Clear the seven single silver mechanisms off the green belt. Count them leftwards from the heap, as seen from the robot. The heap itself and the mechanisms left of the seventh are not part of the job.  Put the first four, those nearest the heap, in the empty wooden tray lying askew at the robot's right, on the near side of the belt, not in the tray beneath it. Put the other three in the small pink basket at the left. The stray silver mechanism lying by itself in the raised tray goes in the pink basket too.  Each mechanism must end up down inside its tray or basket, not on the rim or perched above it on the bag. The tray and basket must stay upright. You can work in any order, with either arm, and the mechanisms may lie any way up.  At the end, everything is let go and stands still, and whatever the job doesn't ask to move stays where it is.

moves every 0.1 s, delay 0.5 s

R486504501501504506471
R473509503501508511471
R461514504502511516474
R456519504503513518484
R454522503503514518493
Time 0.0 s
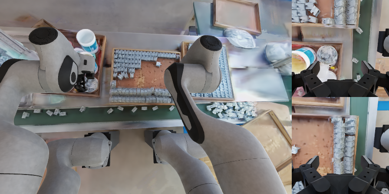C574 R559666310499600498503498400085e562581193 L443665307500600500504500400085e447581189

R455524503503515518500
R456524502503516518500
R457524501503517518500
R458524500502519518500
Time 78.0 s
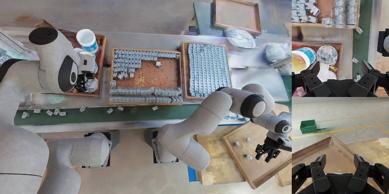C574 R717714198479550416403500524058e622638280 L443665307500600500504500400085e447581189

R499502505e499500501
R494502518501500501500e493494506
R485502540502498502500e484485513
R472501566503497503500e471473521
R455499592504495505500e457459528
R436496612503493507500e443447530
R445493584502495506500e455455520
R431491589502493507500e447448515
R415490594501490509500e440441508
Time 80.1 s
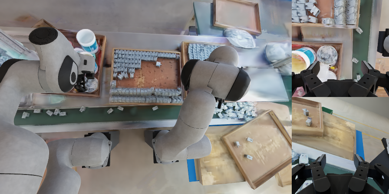C574 R644713284506548413407470477058e569600289 L443665307500600500504500400085e447581189

R423455483500453491500e499462417
R435456481503453490500e510467418
R452459481506456490500e521474425
R468464484508461490500e528481435
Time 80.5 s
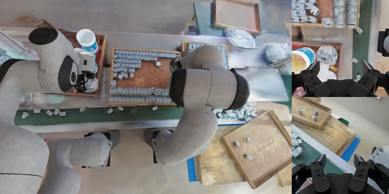C574 R609705293536542417422464448058e555587275 L443665307500600500504500400085e447581189

R481469488509467491500e531486447
R490475493509474493500e529491460
R497481497508482494500e524495472
R502485501506490496500e517497483
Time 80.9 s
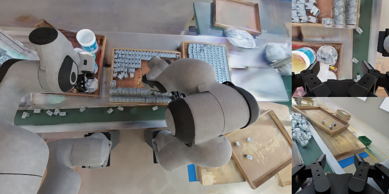C574 R583695289572537441452465420058e551578256 L443665307500600500504500400085e447581189

R505488504505495496500
R506490505504498496500
R506490506504498496500
R506491506504498496500
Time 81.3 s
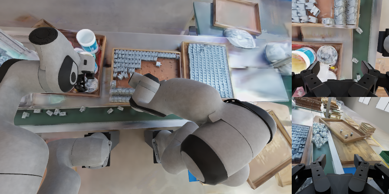C574 R574689284589534470479471406058e556573242 L443665307500600500504500400085e447581189

R506491506504498496500
R504492504503499497500
R502495502
R501497501
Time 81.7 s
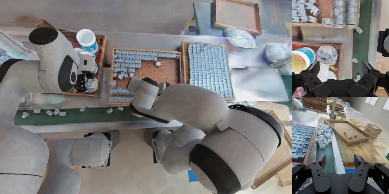C574 R573688284590535475484473405058e559573238 L443665307500600500504500400085e447581189

hold
hold
hold
hold
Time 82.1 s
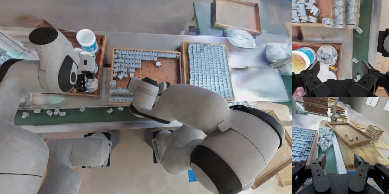C574 R575686285591533477485476404058e560573238 L443665307500600500504500400085e447581189

R493509492500495500500
R486518484500490500500
R480527478500486501500
R476534474500483503500
R475538472500483504500
R475539473500484505500
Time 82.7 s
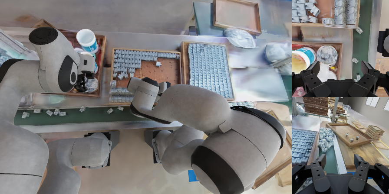C574 R575685285592533478485477404058e560573237 L443665307500600500504500400085e447581189

R476541475500484505500
R476542477500484505500
R475543480499484506500
R474544482499484506500
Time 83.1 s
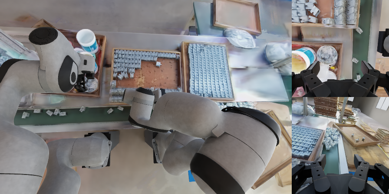C574 R570691280594533492499477403058e558573236 L443665307500600500504500400085e447581189

R472544486498483507500
R471545489498483508500
R469543495498482508500
R468542501499481508500
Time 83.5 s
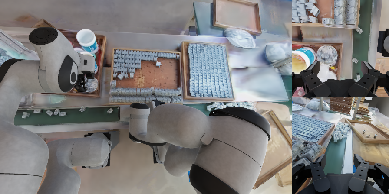C574 R563701274592538511520479404058e555573235 L443665307500600500504500400085e447581189

R467539507499481507500
R470535509499483506500
R475529508499486504500
R478525509501487503500
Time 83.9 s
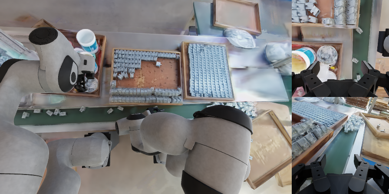C574 R556712270585545527539481410058e548574235 L443665307500600500504500400085e447581189

R480522509501488503500
R482521509502489502500
R485519507501491502500
R488517504501493501500
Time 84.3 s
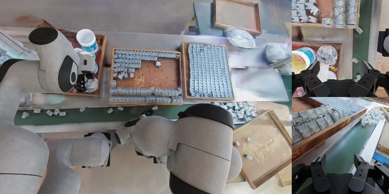C574 R547720273574551544558485420058e540575236 L443665307500600500504500400085e447581189

R490516504501493501500
R491515505502492501500
R491515505503491501500
R492516505503490501500
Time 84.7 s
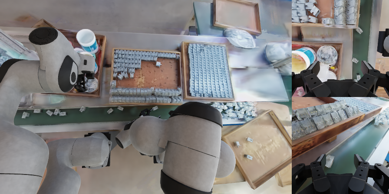C574 R543724276566552554568488428058e536577237 L443665307500600500504500400085e447581189

R495515502502493501500
R497513499501496500500
R499511497
R498510497
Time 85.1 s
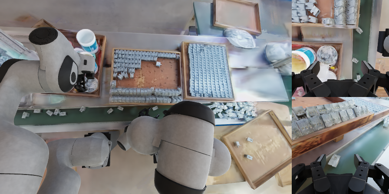C574 R541726279560551561575491434058e532578238 L443665307500600500504500400085e447581189

R498509497
R498509498
R498509498
R498507499
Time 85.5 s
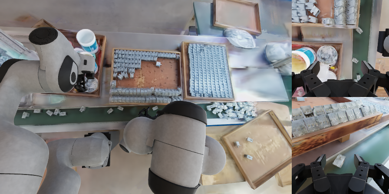C574 R539727280555549567579493439058e529579238 L443665307500600500504500400085e447581189

R498505500
R499502500
hold
hold
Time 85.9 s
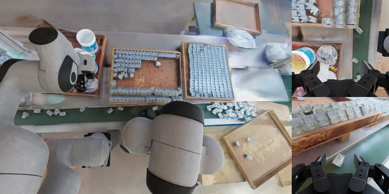C574 R540728280555549568580493440058e528580238 L443665307500600500504500400085e447581189

hold
hold
hold
hold
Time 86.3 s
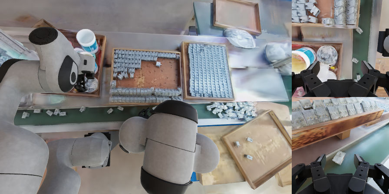C574 R539730279555549567580493440058e525581239 L443665307500600500504500400085e447581189

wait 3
R505503506499501501470
R509507511499502501470
R512509514500503500473
R514510512500503500483
R513511510500503499492
R512512508
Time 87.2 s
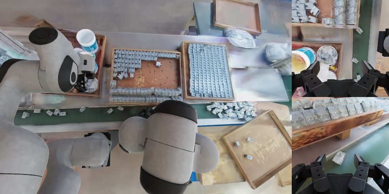C574 R539730280555549567579493440056e525581239 L443665307500600500504500400085e447581189

R510511508
R508511508
R506510507
R506510507
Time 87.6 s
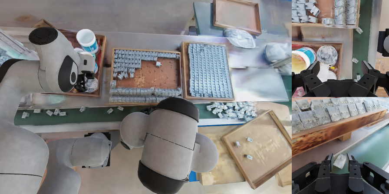C574 R541731283556550566579494439028e525582241 L443665307500600500504500400085e447581189

R506510507
R505509506
R503508504
R502507503
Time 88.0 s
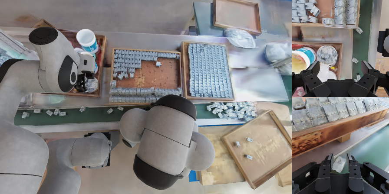C574 R544732285556550566578494438028e523583243 L443665307500600500504500400085e447581189

R501507502
R501507502
R501506502
R501506502
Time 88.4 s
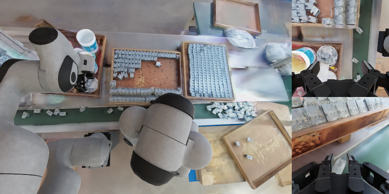C574 R545733287556550566578494438028e522584244 L443665307500600500504500400085e447581189

R501504501
R500503500
hold
hold
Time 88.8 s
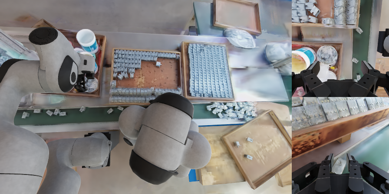C574 R545734287557550566578494438028e521584245 L443665307500600500504500400085e447581189

R499499499500499500472
R499498499500499500472
R500498500500500500476
R500498500500500500485
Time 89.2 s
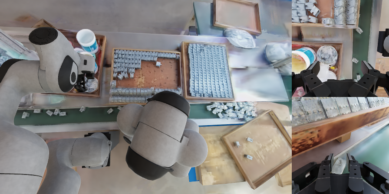C574 R546735288558549565577493437028e519586246 L443665307500600500504500400085e447581189

R501498500500500500494
R501498500500500500494
R501498500500500500494
R501498500
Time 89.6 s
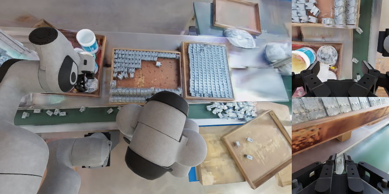C574 R545736287557550565578493437011e519586246 L443665307500600500504500400085e447581189

R501498500
R501498500
R501498500
R501498499
hold
hold
R499498500
R498499501
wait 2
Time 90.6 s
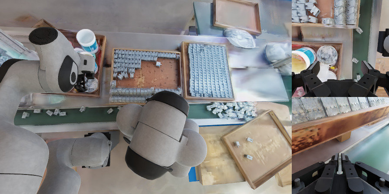C574 R546735287557549565577493437006e519586246 L443665307500600500504500400085e447581189

hold
hold
R494494493
R487489485
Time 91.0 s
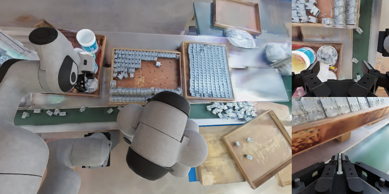C574 R546735287557550565578493437006e520585246 L443665307500600500504500400085e447581189

R482483479
R479478476
R492477474500507500494
R507477473499515500494
R521477475499521499494
R528477478500524499494
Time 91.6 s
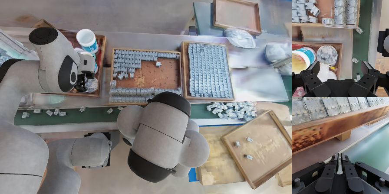C574 R544735286557550565578493437006e520585246 L443665307500600500504500400085e447581189

R532477481501526498494
R534477483501527498494
R536477485501527497494
R538477486501527496494
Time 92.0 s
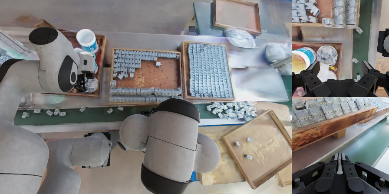C574 R541729278562551560572493431006e527581240 L443665307500600500504500400085e447581189

R538476487501527495494
R539476487501527495494
R538477487501527494494
R539477487500528494494
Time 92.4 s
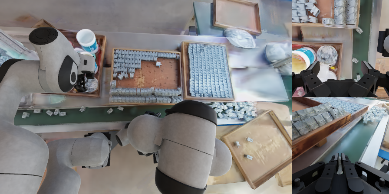C574 R550723272576548544553493416006e535577238 L443665307500600500504500400085e447581189

R539477488499528494494
R539477489498528494494
R540478489497528495494
R540478490497528495494
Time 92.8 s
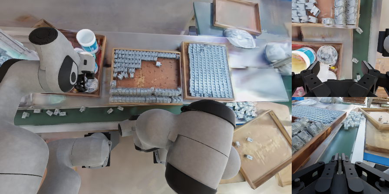C574 R561716270587543525530494405006e542575239 L443665307500600500504500400085e447581189

R541480493496527495494
R543481496496526496494
R531486500497519497494
R532488500496518498494
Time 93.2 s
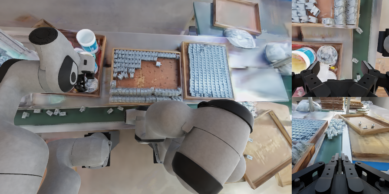C574 R573709268593536501504493400006e548574241 L443665307500600500504500400085e447581189

R535488500496518497494
R531490501496516498494
R537491500496517498494
R540492500496518498494
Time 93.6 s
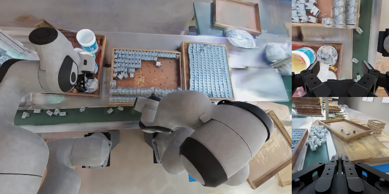C574 R586704265592531476477491403006e555574242 L443665307500600500504500400085e447581189

R540493500496517498494
R544495500496517498494
R547496500495517498494
R548497500495516497494
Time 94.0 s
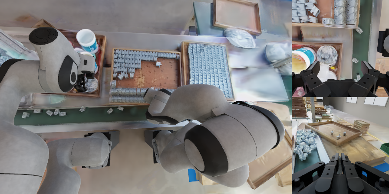C574 R596701264587529459461489409006e559574243 L443665307500600500504500400085e447581189

R550500500496516498494
R551503501497515498494
R551505501497513499494
R552507501498512499494
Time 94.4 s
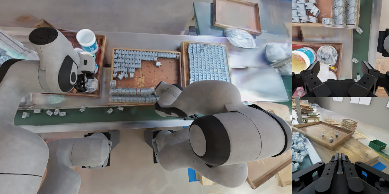C574 R605699263579529447448487416006e563574244 L443665307500600500504500400085e447581189

R553507502498511499494
R553507502498510498494
R554507502499509498494
R556508502499508498494
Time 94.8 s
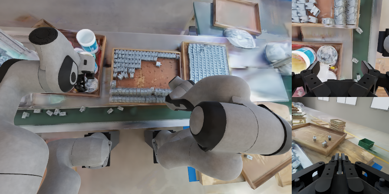C574 R620698262568527432433485427006e564575250 L443665307500600500504500400085e447581189

R555508501499507498494
R556507500499506498494
R557507500499505498494
R556507500499505498494
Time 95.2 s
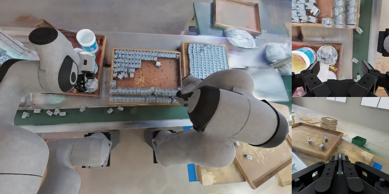C574 R632699260560528425426485435006e565577256 L443665307500600500504500400085e447581189

R557507500499504499494
R558507500500504499494
R556507500500504499494
R556507498501504498494
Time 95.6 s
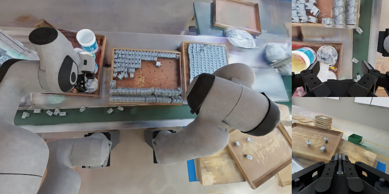C574 R647701259552530420420486442006e566582266 L443665307500600500504500400085e447581189

R556507498501503498494
R554508497501503499494
R554508497501504499494
R555508496502504499494
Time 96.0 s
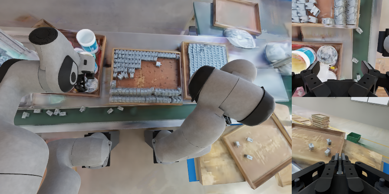C574 R660703258548531418417486446006e570586273 L443665307500600500504500400085e447581189

R555508497502503499494
R555509496502503499494
R555509496503503499494
R553509496503503499494
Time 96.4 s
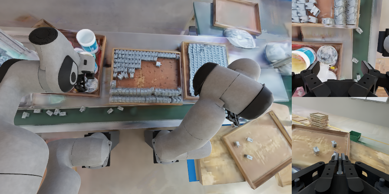C574 R676704256545534417415488449006e576591279 L443665307500600500504500400085e447581189

R554510496503502499494
R555510496503502499494
R554510496504502499494
R555511495504501499494
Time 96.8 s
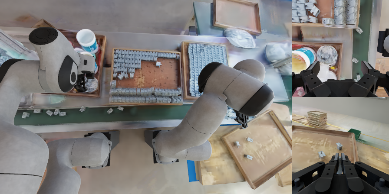C574 R689704253543536417413489451006e583596282 L443665307500600500504500400085e447581189

R556512495504501499494
R555512495504501499494
R555514495504500499494
R556516496505499498494
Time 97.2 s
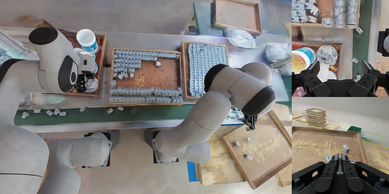C574 R704705249540540417412492454006e592601283 L443665307500600500504500400085e447581189

R555517496505499498494
R555521496505498498494
R555525496505498498494
R545523499504497499494
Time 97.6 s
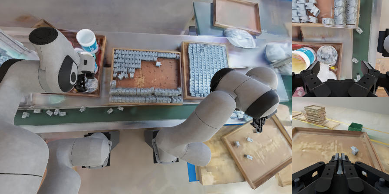C574 R718706245538544419411494455006e601606281 L443665307500600500504500400085e447581189

R537527501503498499494
R531529503
R523532507
R518533508
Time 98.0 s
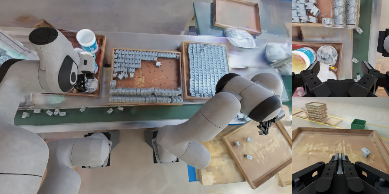C574 R731710241538548421411497455006e610612279 L443665307500600500504500400085e447581189

R514532508
R512530508
R512527508
R512524507501499497494
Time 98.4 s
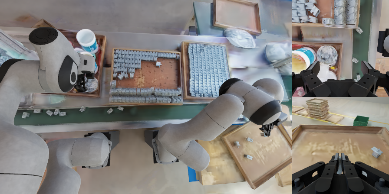C574 R738715239539551423411499454006e616618277 L443665307500600500504500400085e447581189

R512521507501499497494
R511519506501500497494
R511517506501500497494
R510515507502500497494
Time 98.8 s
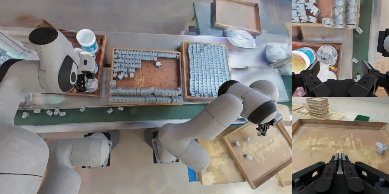C574 R740724239539551423412497453006e619624278 L443665307500600500504500400085e447581189

R510513507502500496494
R510511507502500496494
R510509506502500497514
R509508506502500497514
